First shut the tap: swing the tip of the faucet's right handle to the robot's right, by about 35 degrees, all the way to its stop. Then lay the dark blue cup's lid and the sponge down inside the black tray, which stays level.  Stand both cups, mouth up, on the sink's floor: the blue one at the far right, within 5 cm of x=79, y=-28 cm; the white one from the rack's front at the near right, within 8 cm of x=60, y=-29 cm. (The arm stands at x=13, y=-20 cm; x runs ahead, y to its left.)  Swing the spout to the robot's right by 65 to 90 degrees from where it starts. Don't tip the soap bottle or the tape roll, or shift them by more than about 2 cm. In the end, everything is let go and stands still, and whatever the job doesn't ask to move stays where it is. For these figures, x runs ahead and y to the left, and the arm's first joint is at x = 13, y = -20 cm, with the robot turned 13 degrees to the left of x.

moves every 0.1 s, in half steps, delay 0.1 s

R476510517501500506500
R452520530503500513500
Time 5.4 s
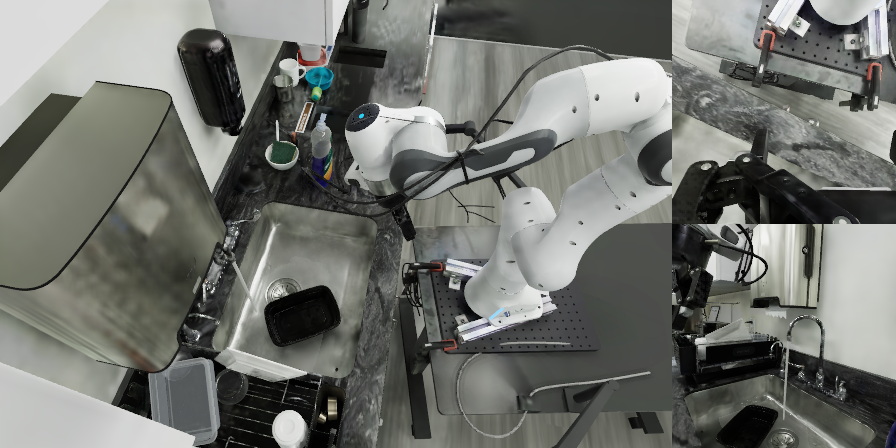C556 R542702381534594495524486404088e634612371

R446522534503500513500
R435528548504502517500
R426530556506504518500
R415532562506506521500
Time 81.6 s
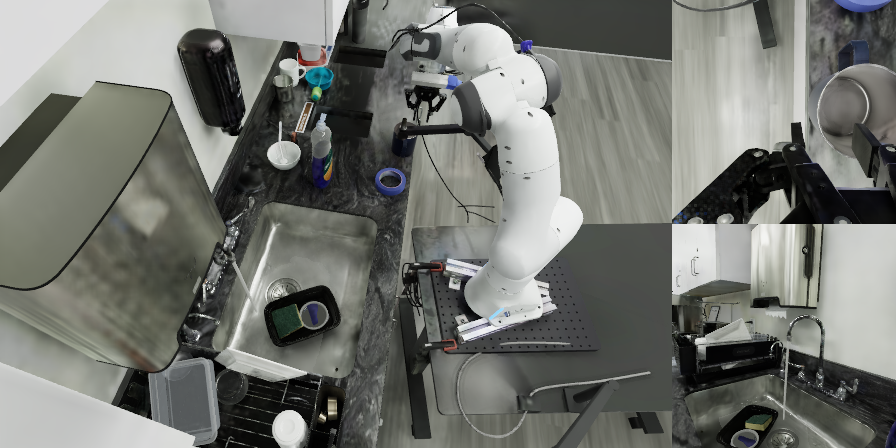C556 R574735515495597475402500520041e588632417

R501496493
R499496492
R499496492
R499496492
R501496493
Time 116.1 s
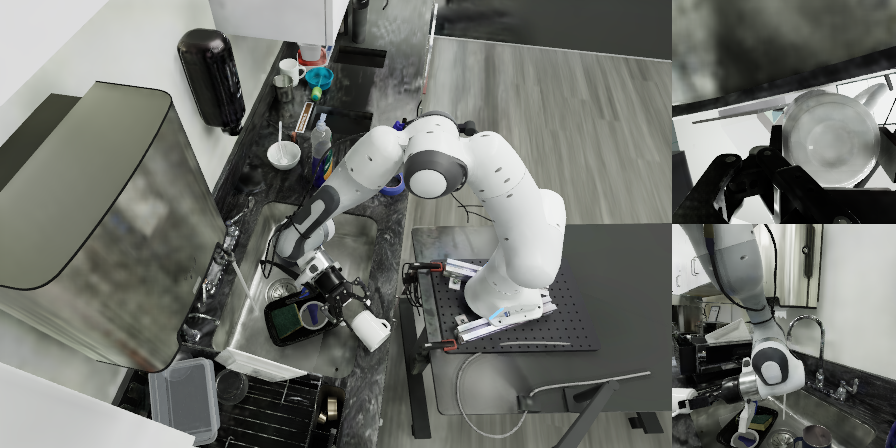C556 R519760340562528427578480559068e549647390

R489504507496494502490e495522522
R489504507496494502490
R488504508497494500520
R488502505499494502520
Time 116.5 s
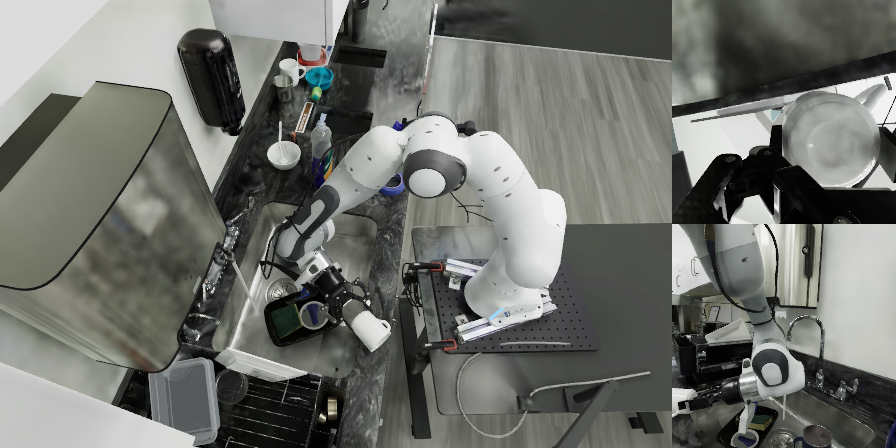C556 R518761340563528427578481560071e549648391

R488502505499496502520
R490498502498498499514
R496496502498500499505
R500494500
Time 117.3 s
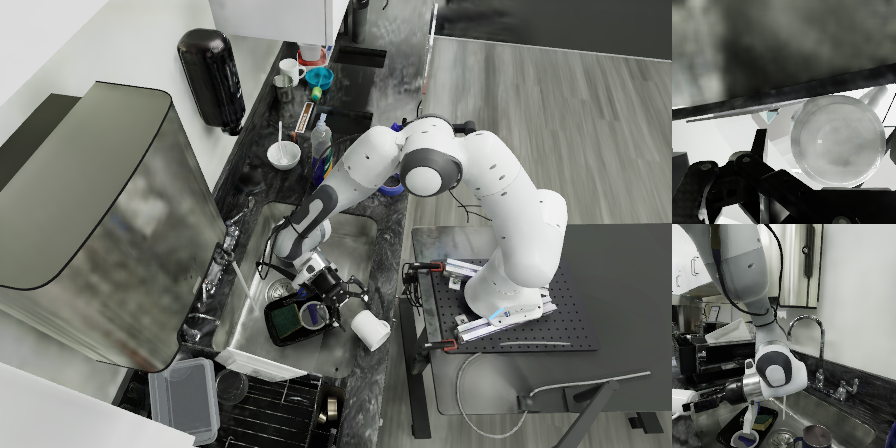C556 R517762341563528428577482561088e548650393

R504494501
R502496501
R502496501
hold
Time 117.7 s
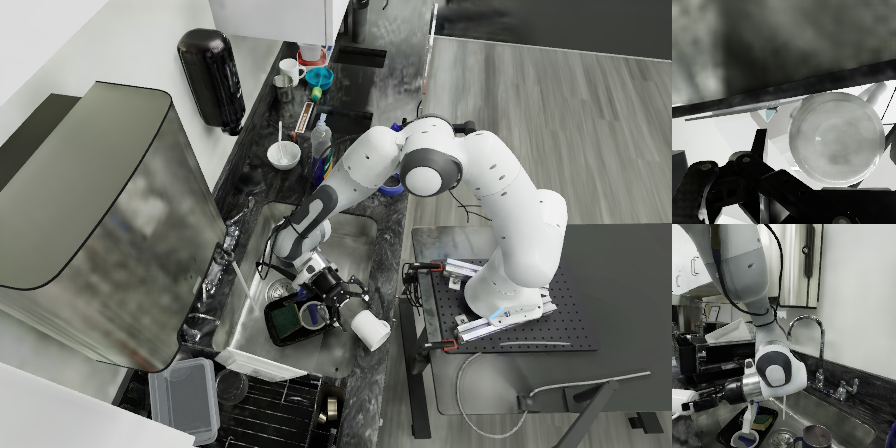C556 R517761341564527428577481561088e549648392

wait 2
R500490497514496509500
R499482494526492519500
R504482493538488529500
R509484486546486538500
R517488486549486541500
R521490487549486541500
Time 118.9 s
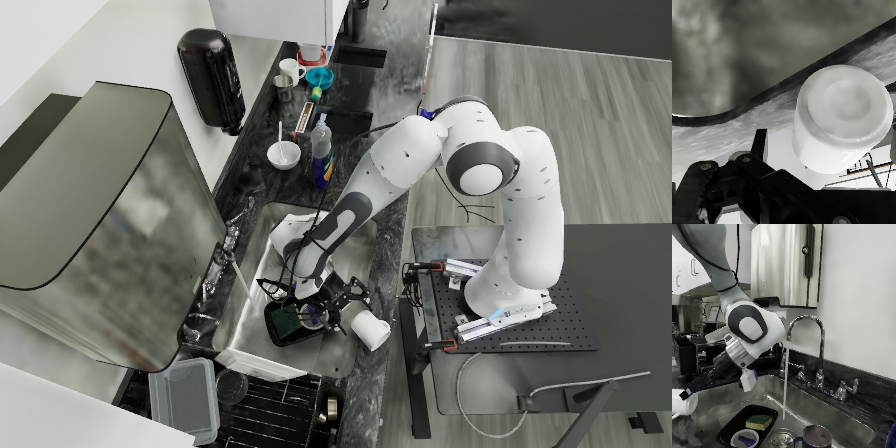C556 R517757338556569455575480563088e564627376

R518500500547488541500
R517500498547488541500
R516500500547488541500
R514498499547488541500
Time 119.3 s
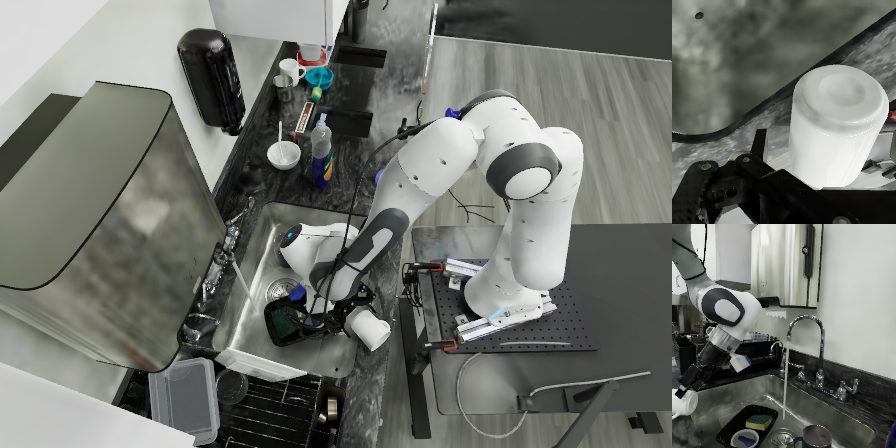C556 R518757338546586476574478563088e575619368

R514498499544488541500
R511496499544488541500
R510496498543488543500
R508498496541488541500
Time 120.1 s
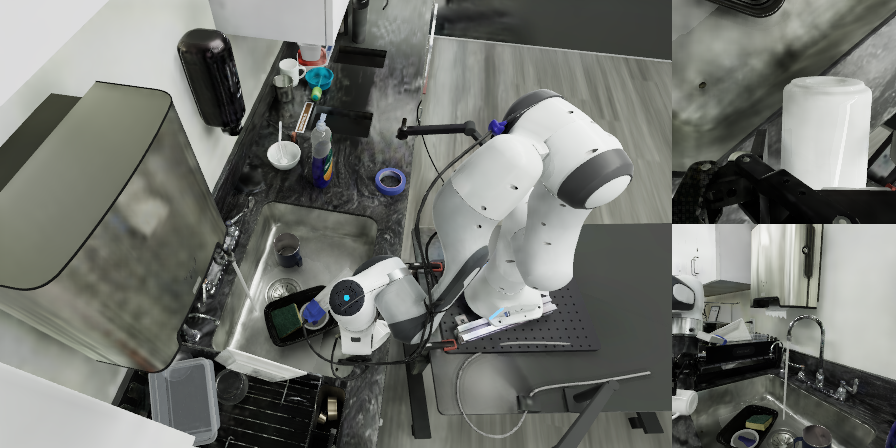C556 R520757338513596524574475562088e591613359

R507500485537486540500
R506500484535486539500
R507500482536486538500
R508500484538486536500
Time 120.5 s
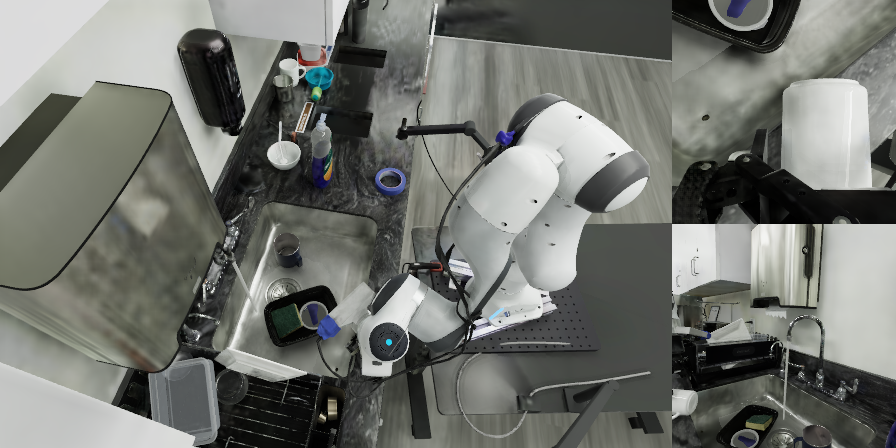C556 R520757337492589544575476562088e593612356

R508504484539488535500
R508510481537488533500
R509516479537488530500
R506518477537488530500
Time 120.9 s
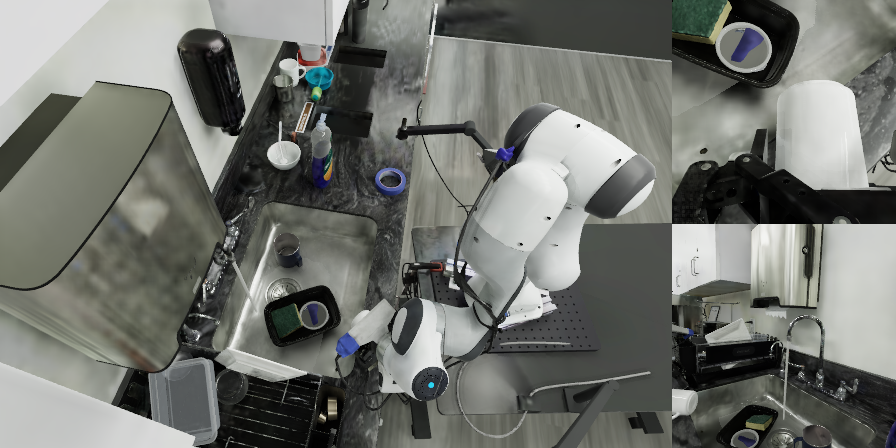C556 R522755337473574561575476562088e591614352

R503520474537488530500
R503524471537488530500
R504528470538488529500
R504532470538488529500
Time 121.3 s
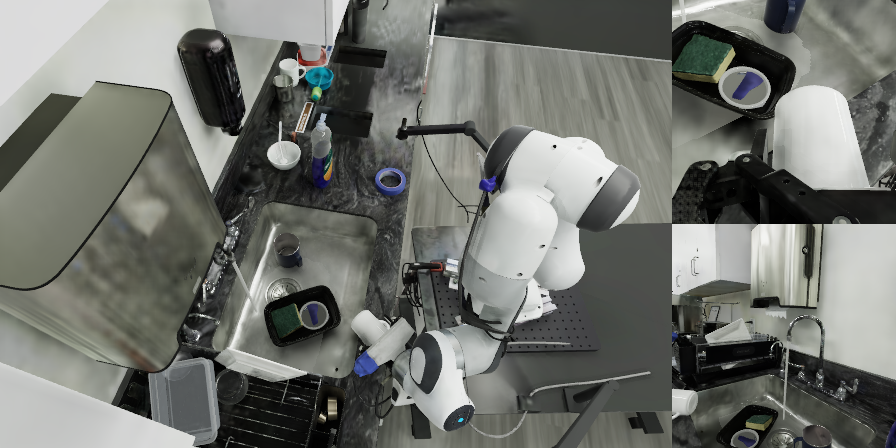C556 R522754337458554573576477561088e583618345

R502536476534488525500
R497540485528490520500
R494542495523494516500
R493536499517496511500
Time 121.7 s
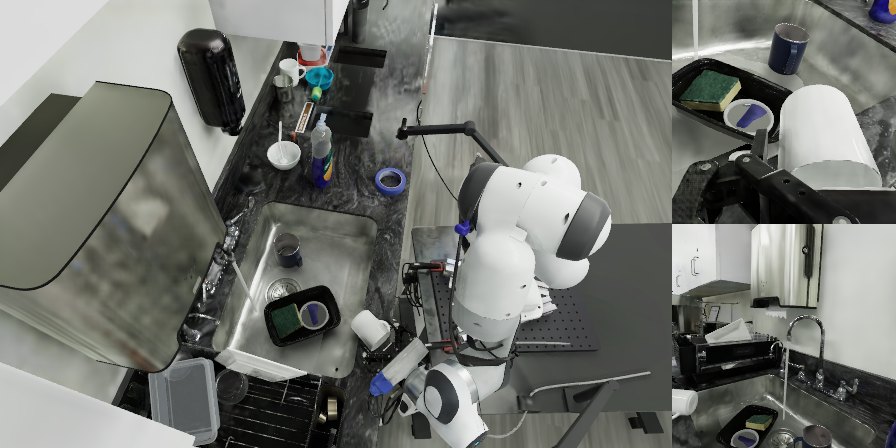C556 R522756335447535578575477562088e574626337

R494530498511498506500
R498524493
R501518493
R502516491
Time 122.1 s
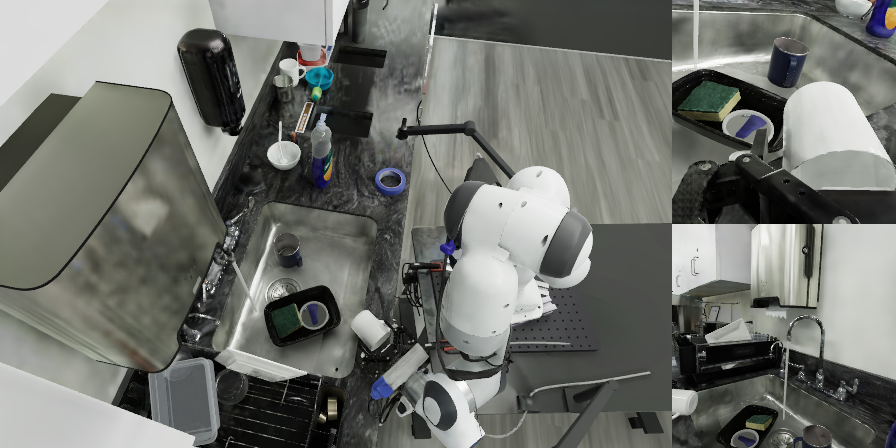C556 R521758336446530579576476561088e570630333

R504514493501498498460
R502514494501498498460
R503512497501500498460
R501508498500500500460
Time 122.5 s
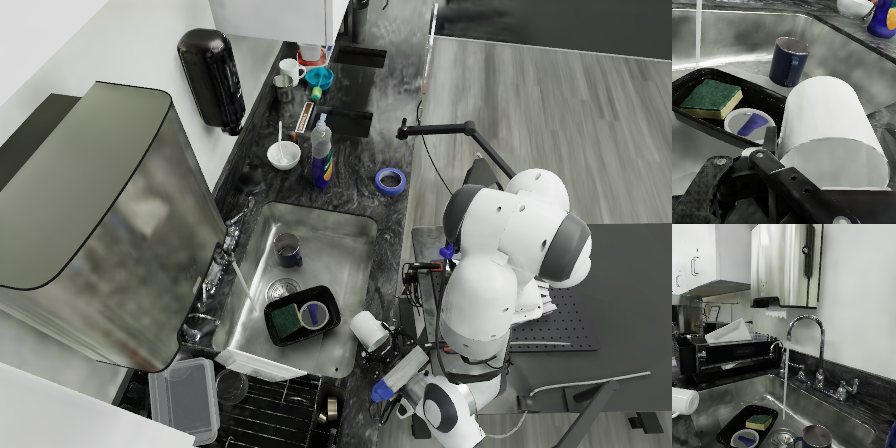C556 R521759335445529579575476561072e569631332

R500508500498500499460
R502508501498500499460
R502508501498500499460
R502508501
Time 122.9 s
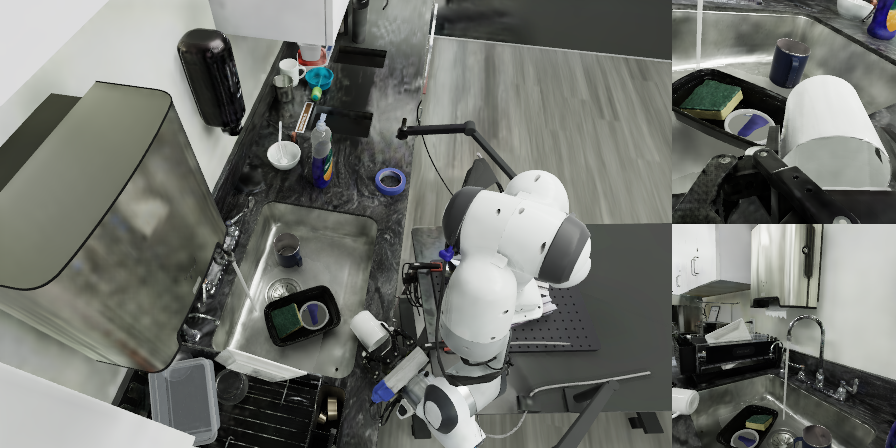C556 R521759335445529579575476561072e570631332

R502508501
R502508501
R502508501
R502508501
R502508501
R502508501
R502508501
R502508501
R502508501
R502508501
R502508501
R502508501
R502508501
R502508501
R502508501
R502508501
R496480502
R492452504
R486432504496502499490
R481414508493500499490
R463416526480502499490
R451426548469502500490
R458438554472502500490
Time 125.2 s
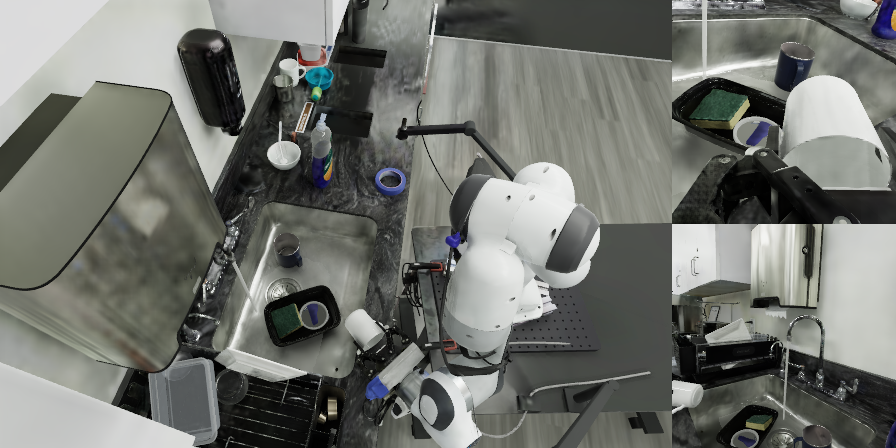C556 R516754335447535577577482561072e573626337

R450446565469500500490
R445454567467500499490
R449460559470500499490
R444460562469502500490
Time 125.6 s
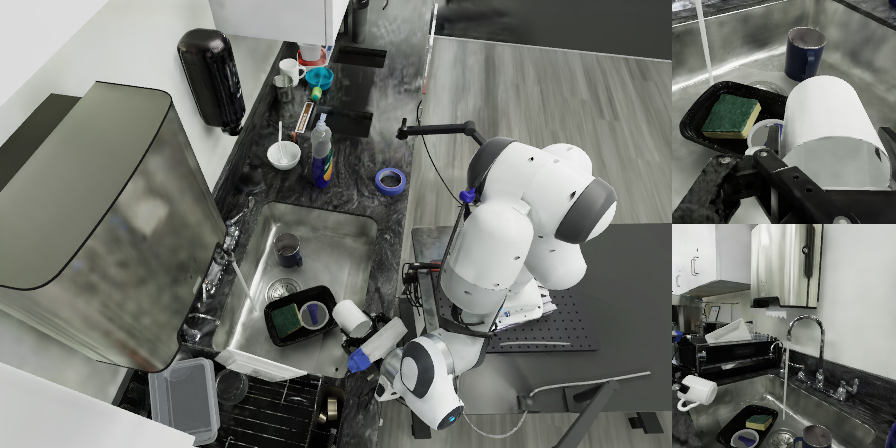C556 R507752343449548571579493561072e579619347

R441460563467504499490
R446462557470502499490
R442464558468504497490
R439466559466506498490
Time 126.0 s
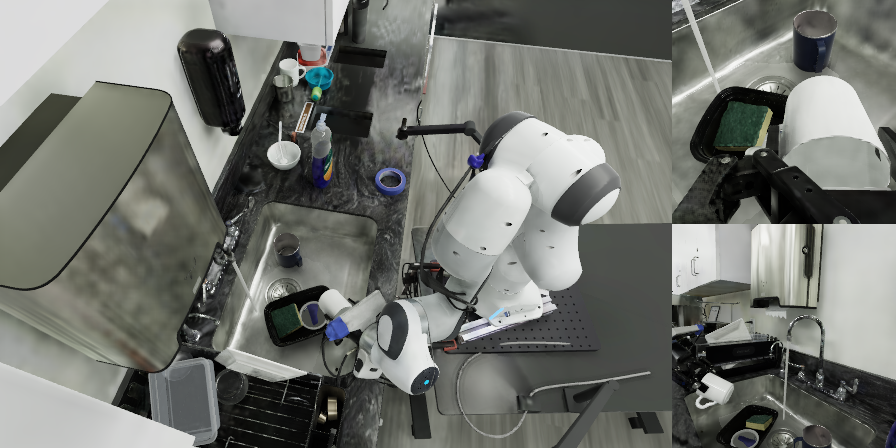C556 R497752351453561564582504557072e583616354

R444466550470504499490
R435466550468506497490
R431468549467508496490
R437470542471508497490
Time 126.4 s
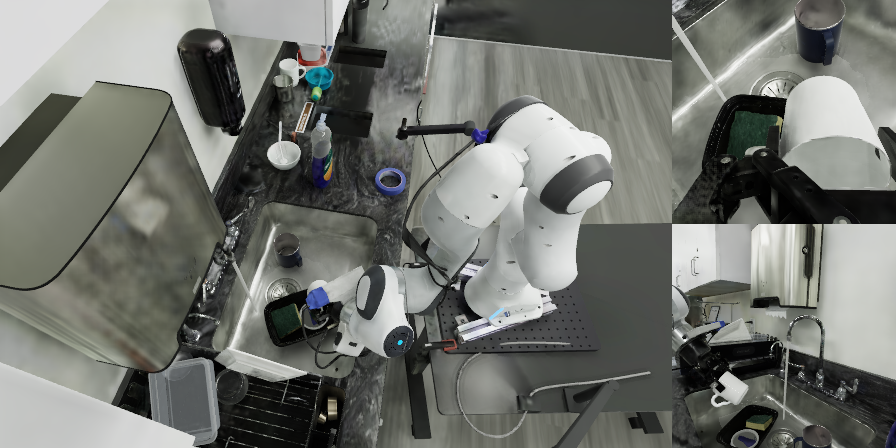C556 R488752359457572555585512551072e584615360

R435474548470510496490
R434480546465512495490
R441484540468510495490
R439492549468512495490
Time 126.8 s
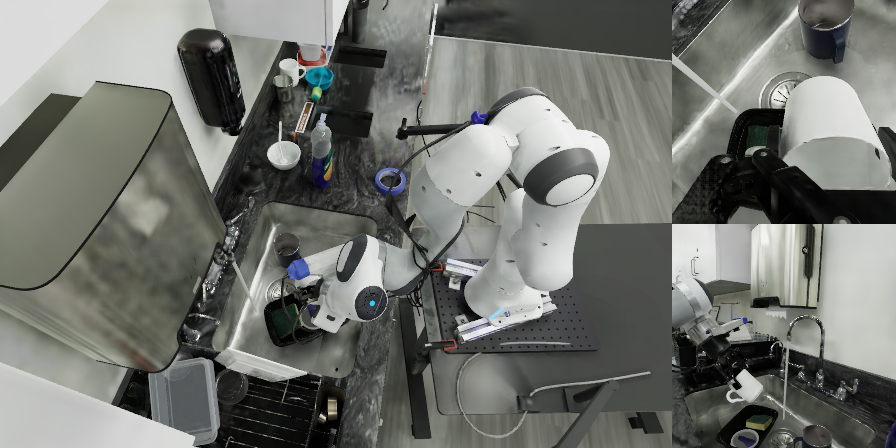C556 R480750367462581545589518542072e582616365

R440498554465514495490
R449498543470512496490
R464504553467512496490
R479512560464514496490
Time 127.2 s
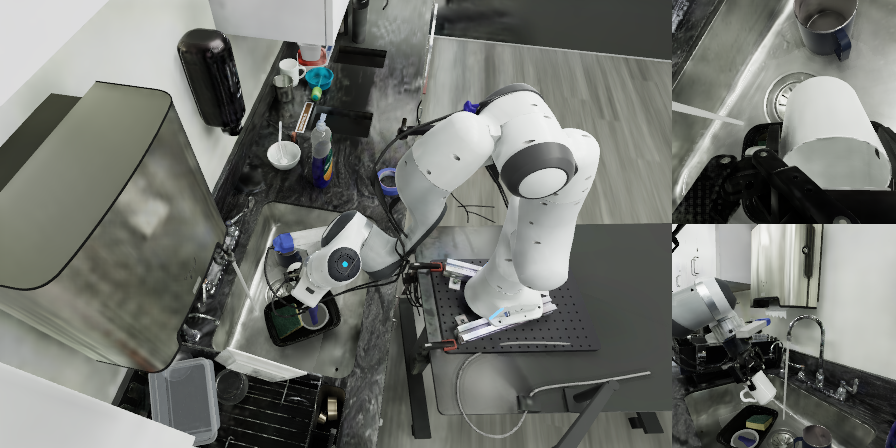C556 R473752376468588535593522530072e578617370

R488508550468510497490
R508510553470512499490
R524512553467514499490
R531508541470512499490
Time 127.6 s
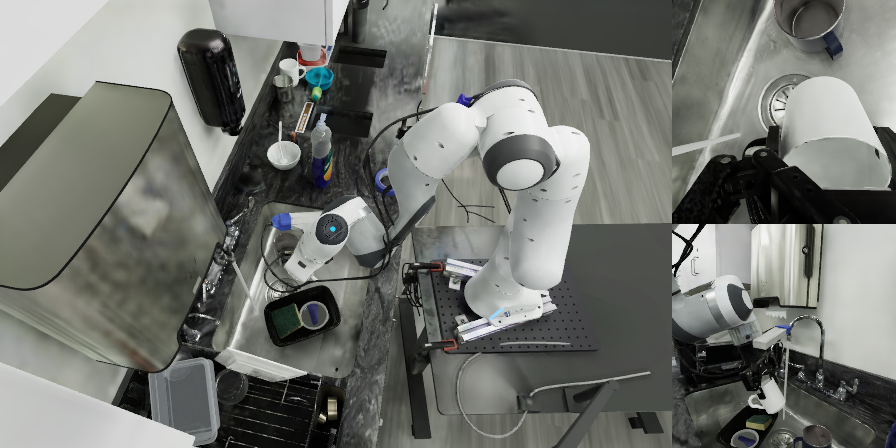C556 R473756386473594523596524516072e576619376

R545510542470512499490
R554512542467512499490
R552508535470510499490
R558510540470510499490
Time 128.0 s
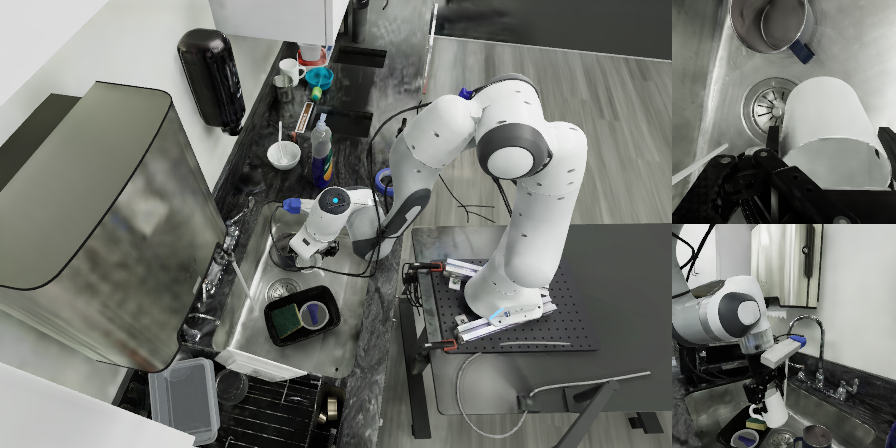C556 R480761394477597509597523503072e577620382

R561514542470512499490
R558512537473510498490
R559516541473512496490
R561520542469512493490
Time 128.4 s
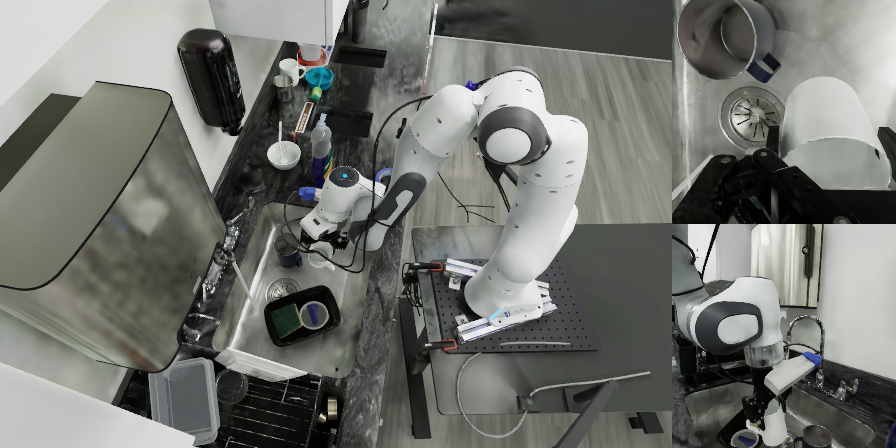C556 R489765402480598497597520490072e580620390

R556518536472510493490
R558522537470512489490
R556526536469512485490
R539516522475508487490
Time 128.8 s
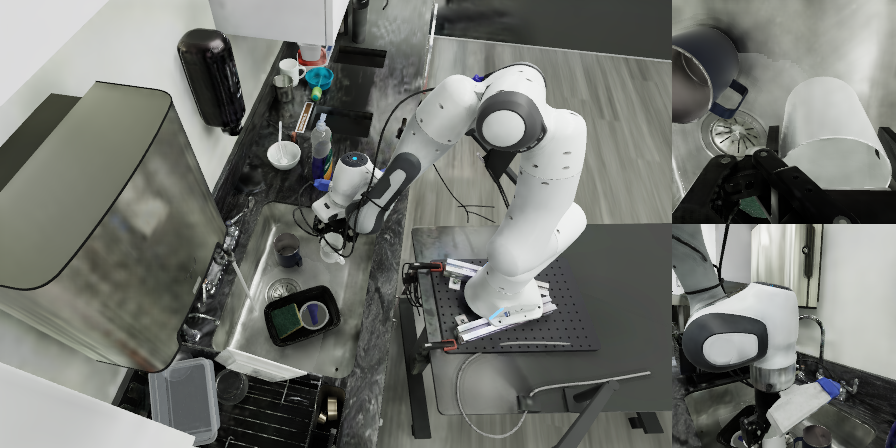C556 R499771410485598485597512477072e583622398

R518530510481502492490
R501546496487498497490
R496558486491496498490
R493562489494494501490
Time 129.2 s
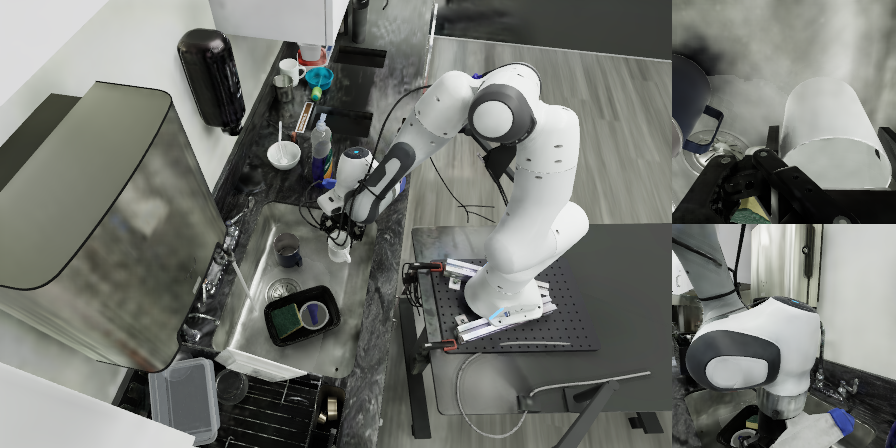C556 R503778412488597477596505472072e581627405

R489554494499492502490
R487544497500492503490
R484524500502492504490
R486516501503492505490
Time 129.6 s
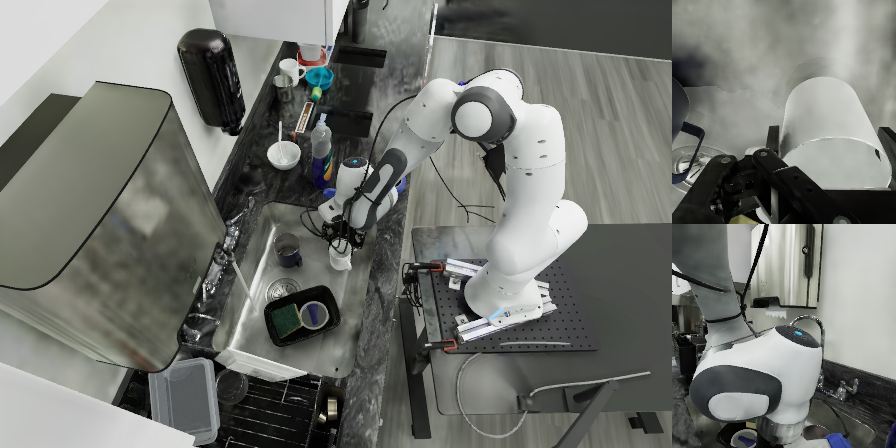C556 R503787411489596474596503471072e577632410

R486510501505492504490
R487508503505492504490
R489506501505492504490
R489506501505492504490
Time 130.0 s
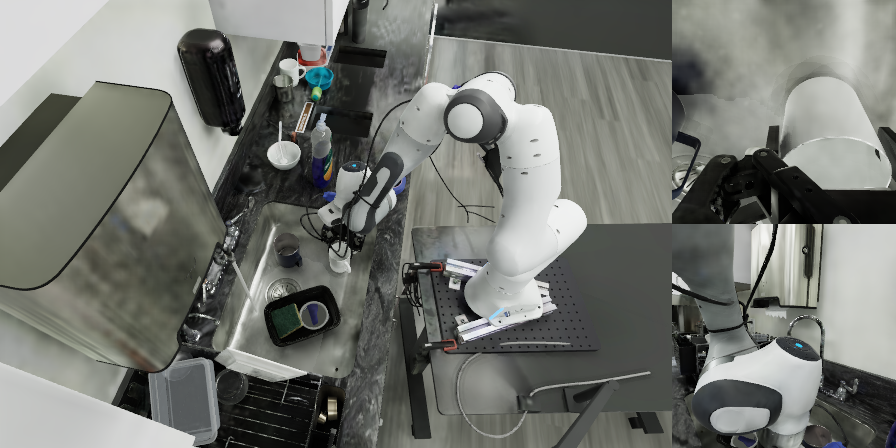C556 R503791411489596475596503471072e575635412

R489506501505492504490
R489504501505492504490
R489498501505492504490
R489492501503492505490
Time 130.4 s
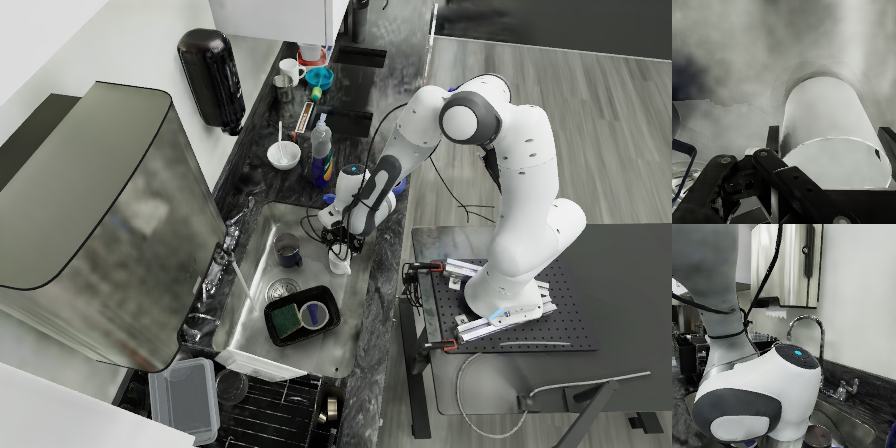C556 R503793411489596475596503472072e574637413

R490490502503494505490
R490490502502494504490
R492490501503494503516
R492490501503494503516
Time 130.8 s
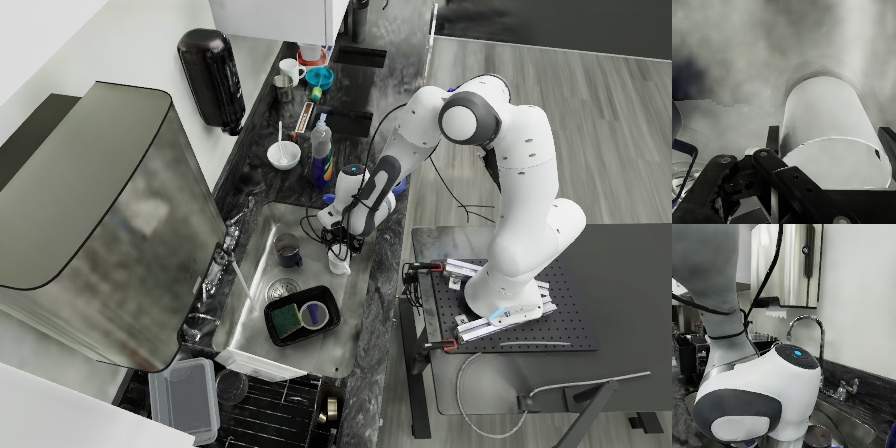C556 R502793411489596475596504472072e573637413

R493490502503494503516
R494492501503494503511
R497492500
R501494498
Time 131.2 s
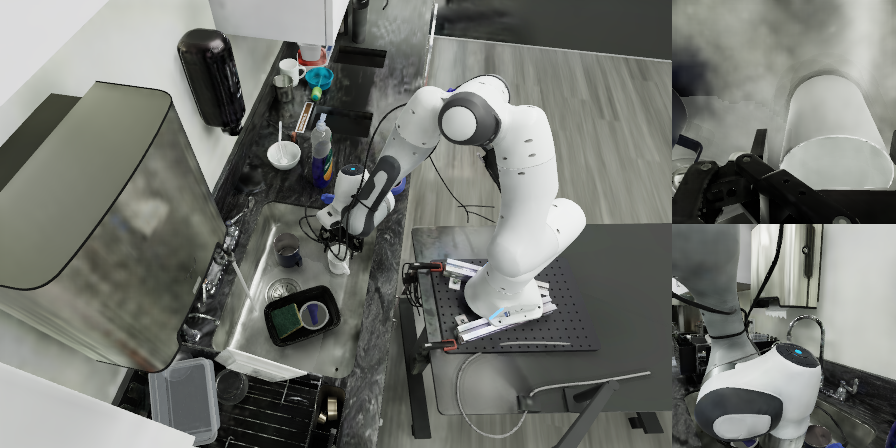C556 R501793411488596476597506474088e573637413

R503494500
R504494501
R504494501
R504494501
R504496501
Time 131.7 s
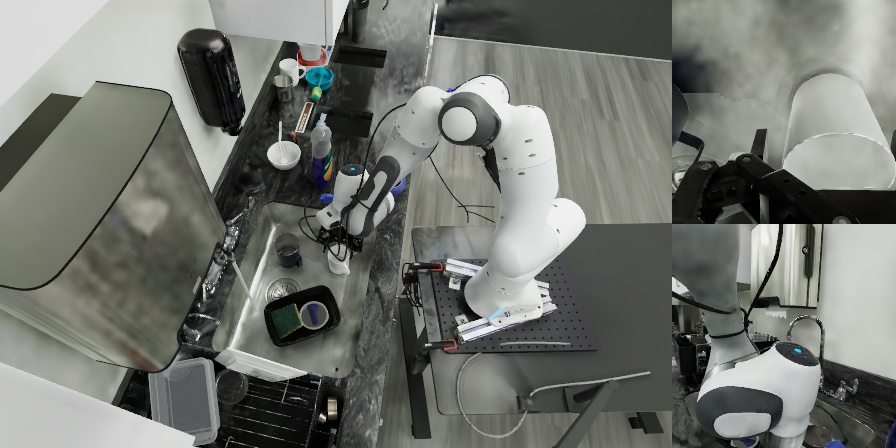C556 R501792411488596476597506475088e573637412

R506498499
R507498498
R507500498
R505500497
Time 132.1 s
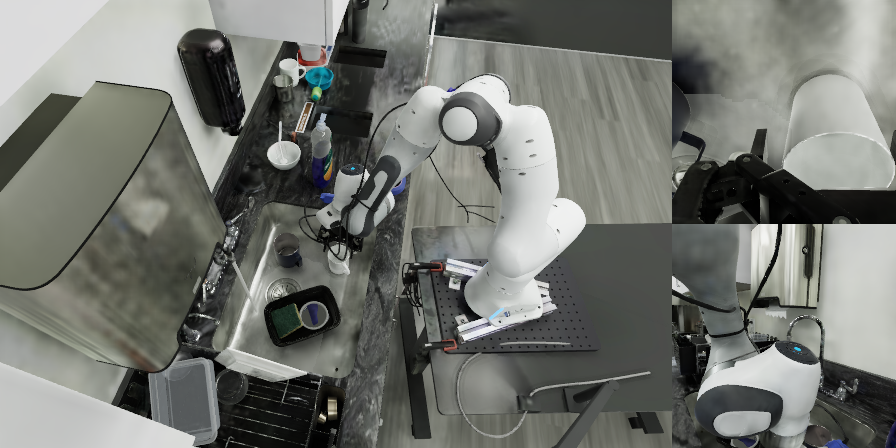C556 R501792411488596476597506475088e573636412

hold
hold
hold
hold
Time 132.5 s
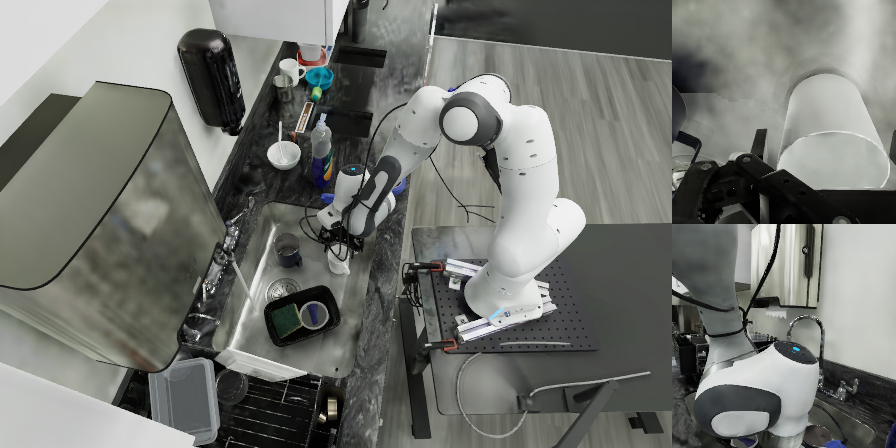C556 R501792411488596477597506475088e574635411

hold
R500472503
R502442507
R504414508
R508394506
R498400490499514502500
R488414477499524504500
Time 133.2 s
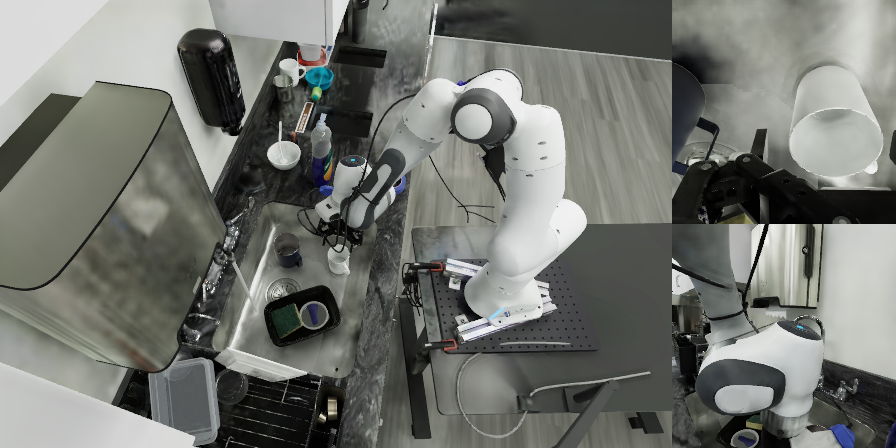C556 R500780413487597478596507473088e578629406

R471432456502536507500
R457444442504544508500
R462460451504538508500
R455462448504540508476
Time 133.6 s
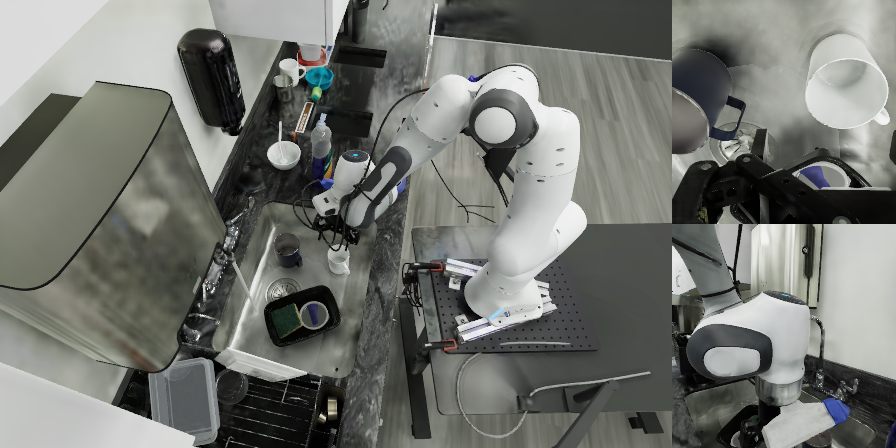C556 R495771407480596483590511458088e581623398

R448462450504544511476
R458470463504536511478
R453466459504538511488
R449464458504544514500
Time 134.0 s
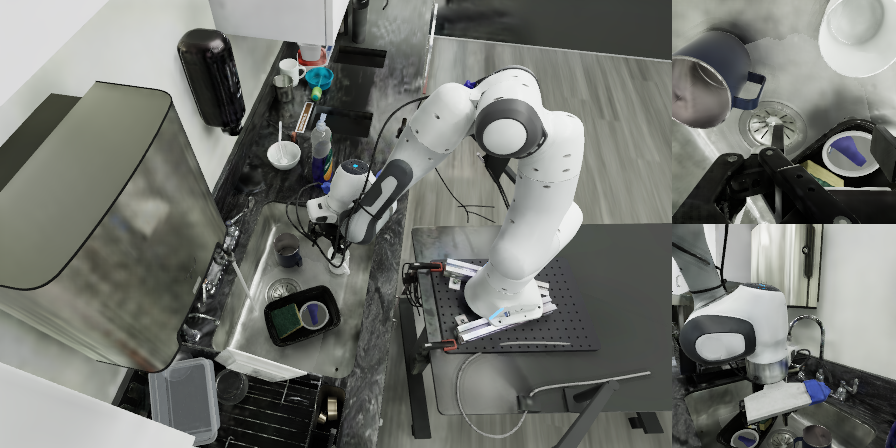C556 R488766400473596489581516444063e579621391

R459470469504536511500
R454464462501540514500
R451460459500544516500
R446450458498550519500
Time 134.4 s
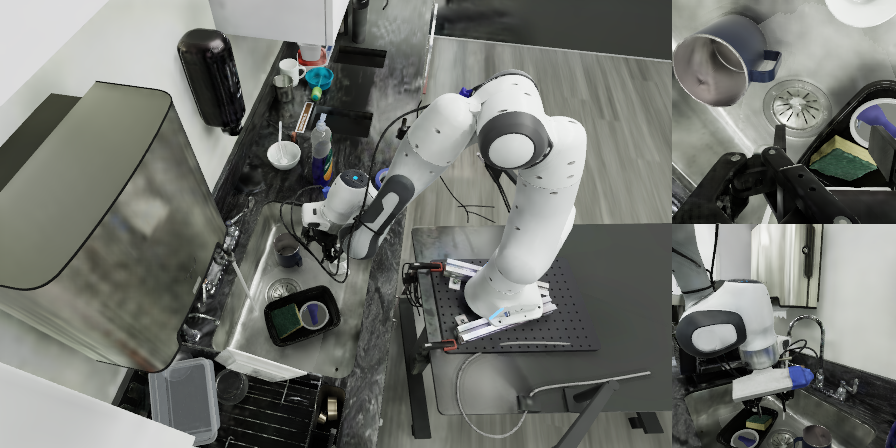C556 R481761394466594496568522430063e577619383

R444442452495552522500
R445434450491552524500
R448430453490552525500
R450428457485552524500
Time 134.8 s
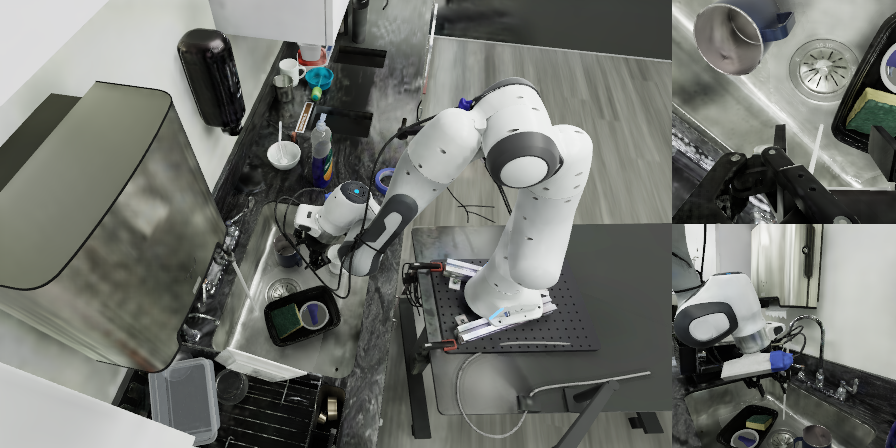C556 R471752386455589504546527415063e578618372

R450428457484550523500
R449430455481548523500
R443432456480548525500
R437434456478546526500
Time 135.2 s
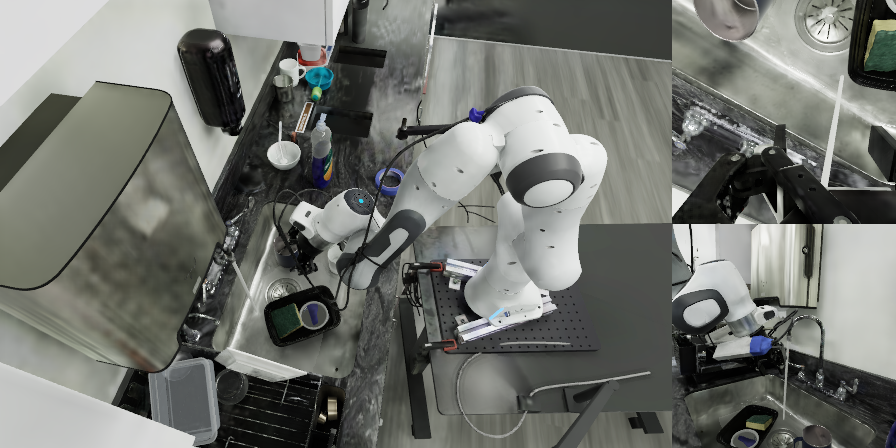C556 R465740379446584508521523405063e581616362

R433436458478546526500
R428436459478544523500
R421436461478544523500
R417442466479542516500
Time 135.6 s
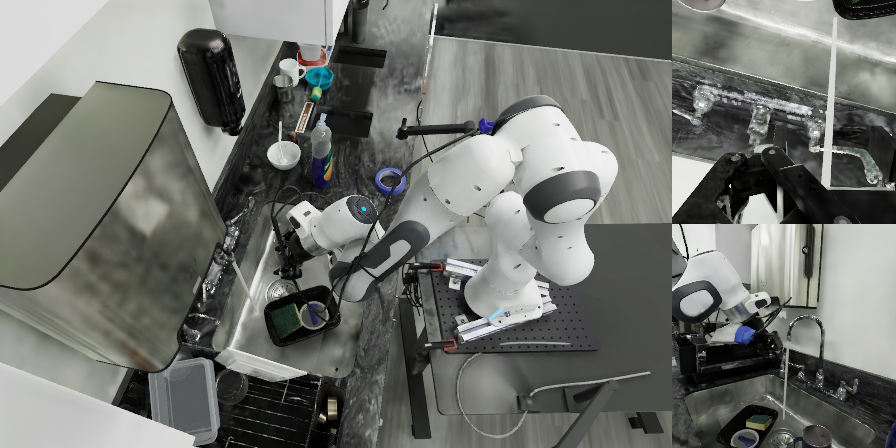C556 R457728371438578510497510401063e583616354

R414452469478538511500
R404468488488526505500e459536427
R398480504497516503500
R415496518503508500500
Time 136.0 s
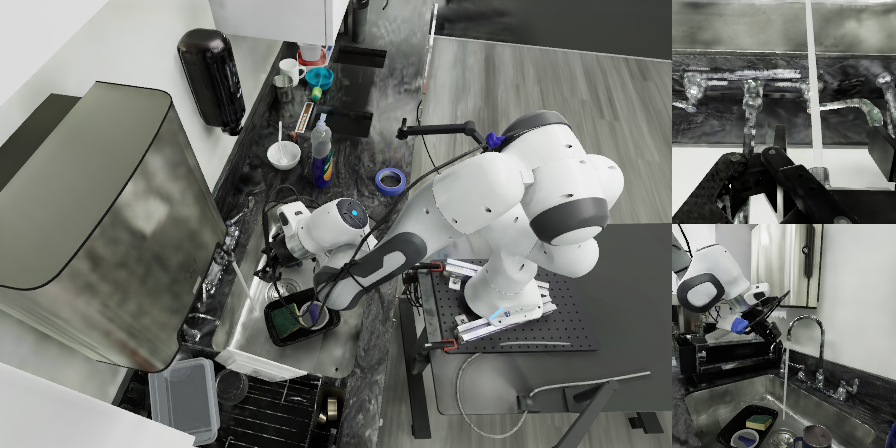C556 R448721366435575510482498402063e583618347

R423506525505504497500
R428510521505502497500
R432510514
R438512509
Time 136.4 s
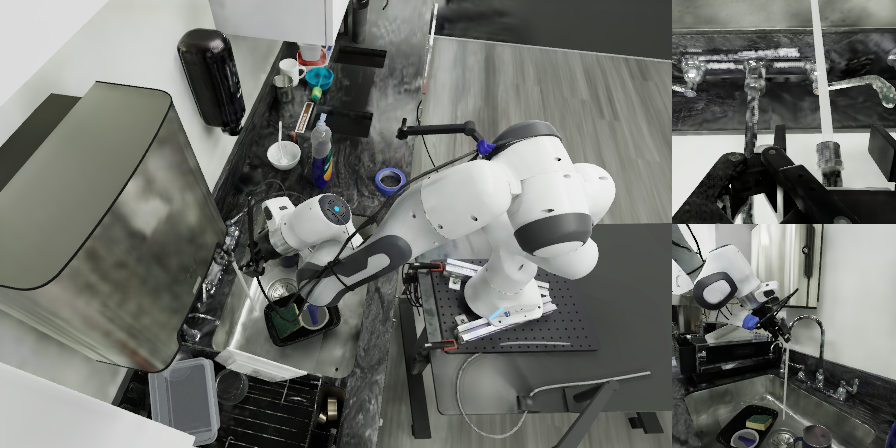C556 R440719369435575512479498402063e578621344

R444516506
R449518505
R455518504
R457518506
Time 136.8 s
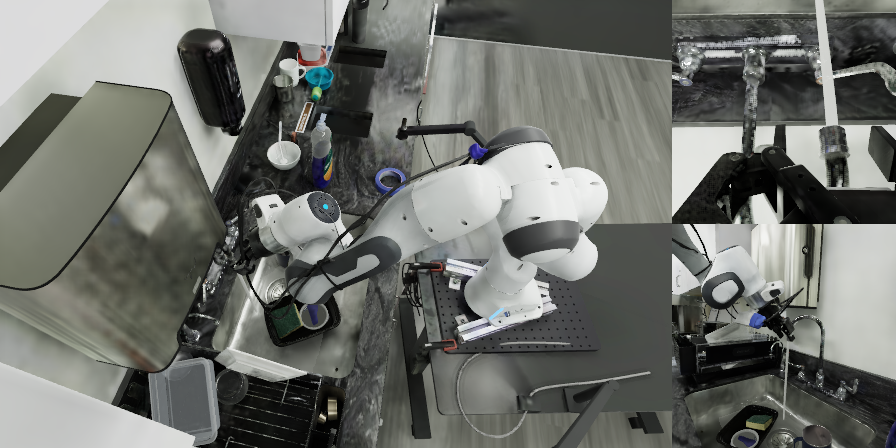C556 R435718370435575512479498402063e575622343

R458518504
R459518503
R465520502
R470522502
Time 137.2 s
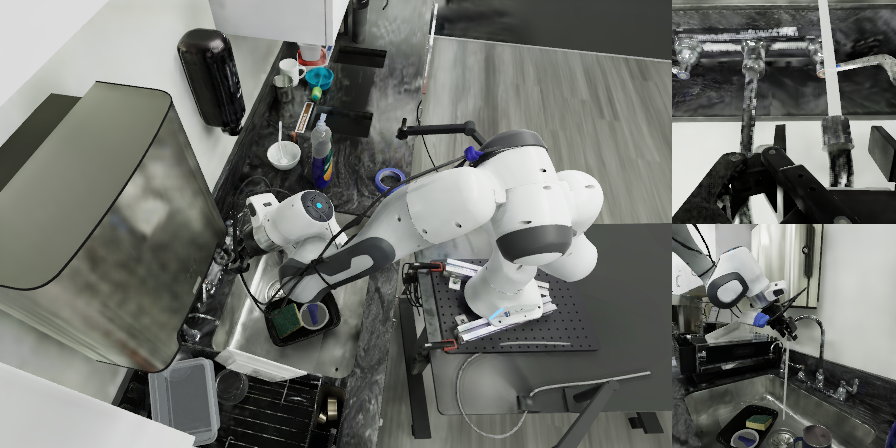C556 R432718371435575513479499402063e573624343

R476522501
R479522501
R480522499
R480522499
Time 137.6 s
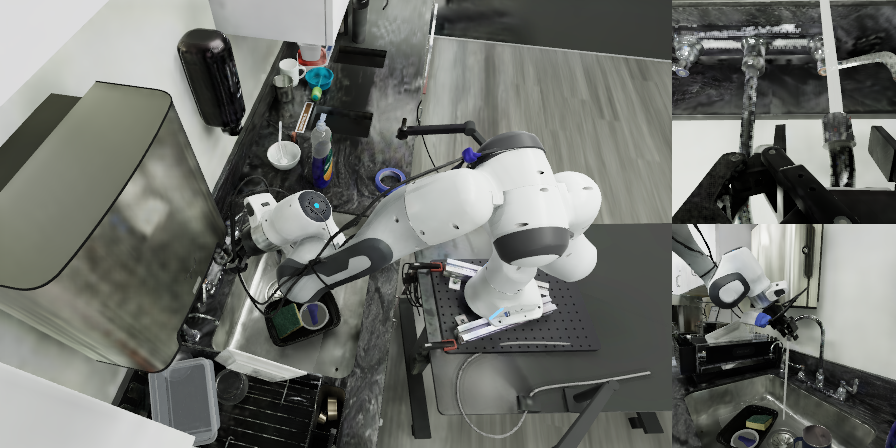C556 R432718371435575513479499402063e572625343

R483520502
R486514501
R492506501
hold
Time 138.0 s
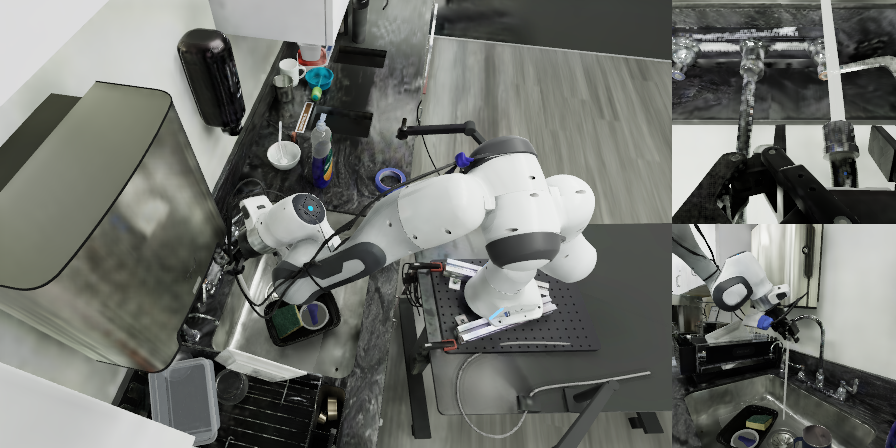C556 R429721371436576514479500402063e570626342

R501496498
R504496498
R506496499
R506496499
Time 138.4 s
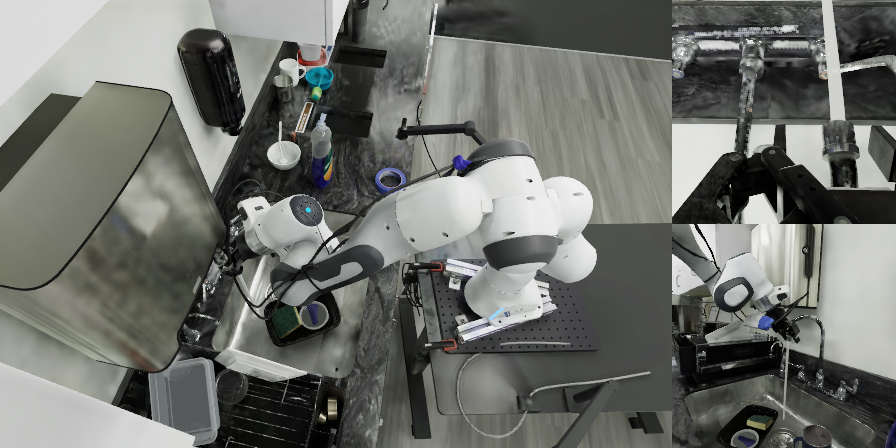C556 R429721371436576514480501402063e569627341

R506496499
R506496499
R506496499
R506496499
R506498499
R506498499
R506500499
R507502501
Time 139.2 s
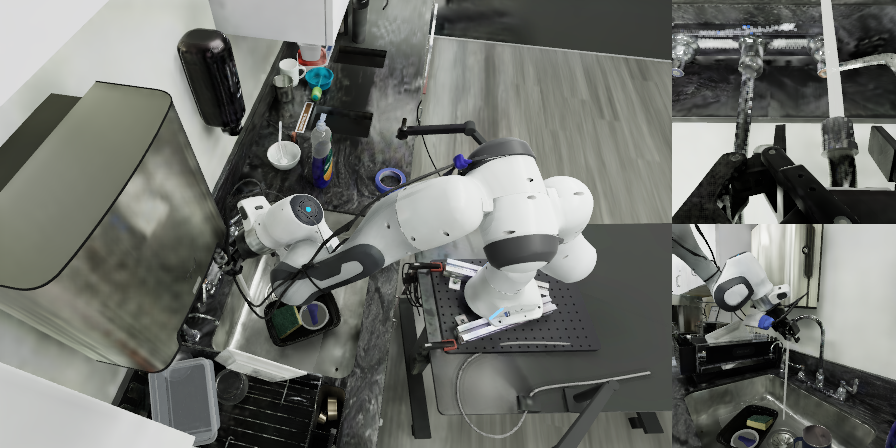C556 R429720371436575513480500402063e570627342

R504502501
R504502501
hold
hold
